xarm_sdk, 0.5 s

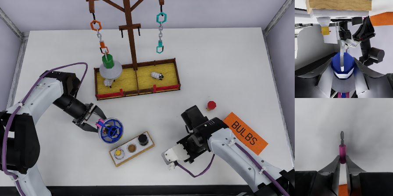R 213 -183 35, -12 25 -96, 85 52 3, 11. L 266 125 126, -41 -70 -58, 85 -53 5, 36. Camera 68 -35 899, 37 2 -93, 0 -100 -2
right.set_servo_cartesian([213.2, -182.5, 35.5, 178.3, -15.7, 121.8])
right.set_gripper_position(108)
left.set_servo_cartesian([266.2, 125.3, 126.2, 175.2, 54.3, 54.2])
left.set_gripper_position(354)

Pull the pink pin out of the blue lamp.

right.set_servo_cartesian([206.6, -191.5, 21.0, 180.4, -14.5, 120.2])
right.set_gripper_position(0)
left.set_servo_cartesian([266.4, 125.3, 126.0, 175.1, 54.2, 54.2])
left.set_gripper_position(0)
